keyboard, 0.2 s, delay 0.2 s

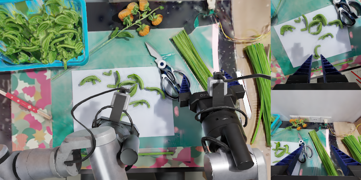R 185 921 90, -13 59 80, 99 1 14, 103. L -48 967 -43, 7 97 25, 97 -1 -24, 31. Camera 1020, 0 100 5, 100 0 0

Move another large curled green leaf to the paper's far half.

L> a1 f11 w1
